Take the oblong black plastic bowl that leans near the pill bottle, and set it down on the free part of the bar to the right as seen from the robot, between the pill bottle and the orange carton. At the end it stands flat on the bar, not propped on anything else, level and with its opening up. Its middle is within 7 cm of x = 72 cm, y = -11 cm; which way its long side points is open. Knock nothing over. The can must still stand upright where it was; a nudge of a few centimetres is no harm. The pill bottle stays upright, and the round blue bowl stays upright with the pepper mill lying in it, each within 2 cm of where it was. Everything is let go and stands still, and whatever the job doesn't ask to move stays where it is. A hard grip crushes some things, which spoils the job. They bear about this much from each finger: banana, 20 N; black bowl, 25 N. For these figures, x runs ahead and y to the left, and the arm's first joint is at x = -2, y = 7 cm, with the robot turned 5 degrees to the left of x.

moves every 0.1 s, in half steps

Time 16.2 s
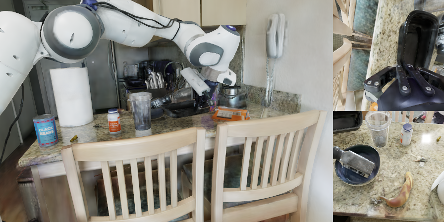C515 R528568474474585545461448576008e441495385

R503556519507502502500
R505552520508504503500
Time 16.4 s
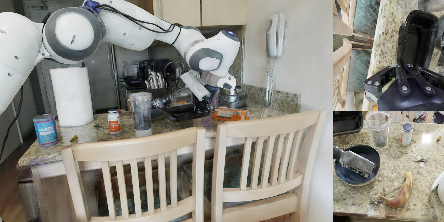C515 R527572474473585545461448576008e442496385

R505548520508504503500
R505536520507504502500
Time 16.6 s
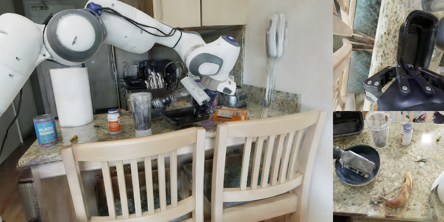C515 R527576474473585545461448576008e442497386

R505530520507504502500
R506524522508504500500
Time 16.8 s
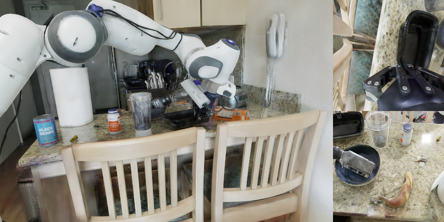C515 R527578474473585545461448576008e442497386

R506522522508504500500
R506522522507504502500
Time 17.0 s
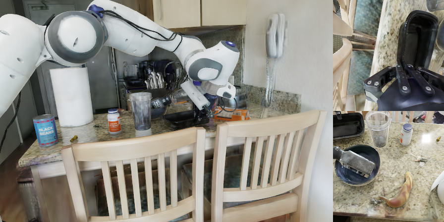C515 R527580474474585545461448576008e442497386

R505522520507504502500
R506522522507504502500
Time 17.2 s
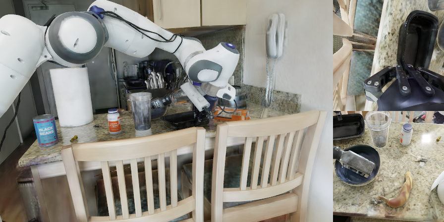C515 R527581474474585545461448576008e442497386

R506522522507504502500
R506520519507504502500
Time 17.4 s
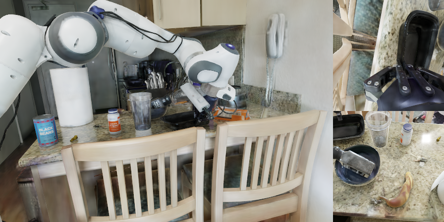C515 R527581474474585546461447575008e442497386

R506518519507504502500
R506516519506504503500
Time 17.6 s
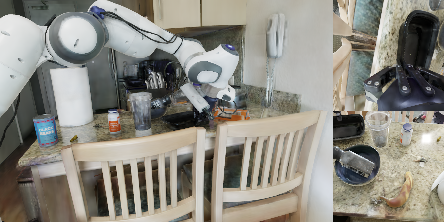C515 R527581474474585546461447575008e442498386

R505516517506504503500
R505514517506504503500
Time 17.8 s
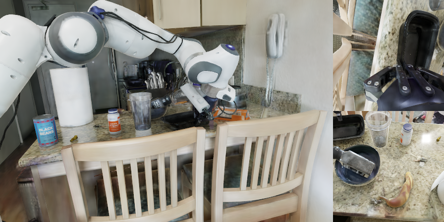C515 R527581474474585546461447575008e442498386

R505514517506504503500
R506512516
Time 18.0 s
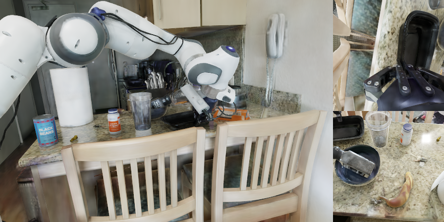C515 R527582475473584547462446575008e443498386

R507508510
R507508507
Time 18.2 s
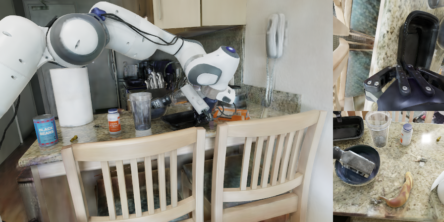C515 R527582476473583548463445575008e443498386

R505508506
R507508505
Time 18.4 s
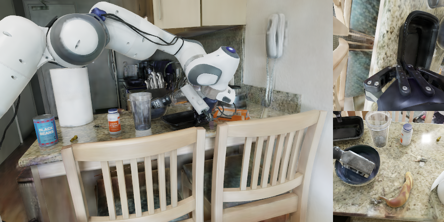C515 R527582476473583548463445575008e443498386

R507508505
R506508503
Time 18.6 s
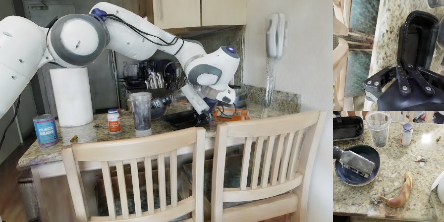C515 R527582476473583549463445574008e443498387

R506508503
R504508502
R504508502
